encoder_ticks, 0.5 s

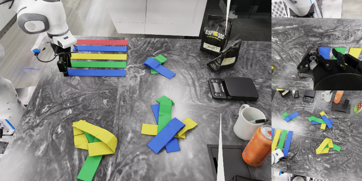R joints 4 -43 23 -168 19 126 16, 273 117 16, 0 0 -100, 14 99 0, 64. Camera 472 -766 711, 11 71 -70, 99 -14 1
2088,1559,2310,131,2264,3487,2234,64

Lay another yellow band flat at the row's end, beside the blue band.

2081,1526,2296,165,2249,3420,2234,67
